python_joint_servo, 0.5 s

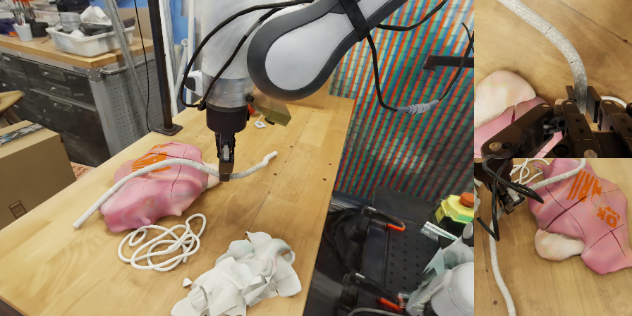R joints -9 7 26 -128 -6 136 -12, 523 160 100, 3 -1 -100, -55 84 -2, 14. Camera 291 539 447, 39 -72 -57, -87 -50 4
arm.servo_j([-0.156, 0.124, 0.461, -2.230, -0.110, 2.375, -0.204])
arm.gripper.move(0.014)

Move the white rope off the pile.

arm.servo_j([-0.157, 0.073, 0.470, -2.239, -0.053, 2.316, -0.253])
arm.gripper.move(0.000)
